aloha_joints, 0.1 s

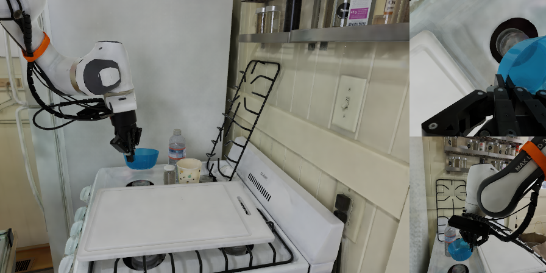R joints -3 -1 36 -140 -5 145 84, 433 266 139, 13 0 -99, 74 66 9, 4. Camera 260 -548 490, 44 84 -32, 89 -45 5
[-0.061, -0.019, 0.633, -2.446, -0.087, 2.536, 1.471, 0.04]

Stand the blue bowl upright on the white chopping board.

[-0.054, -0.214, 0.569, -2.620, 0.111, 2.594, 1.360, 0.00]
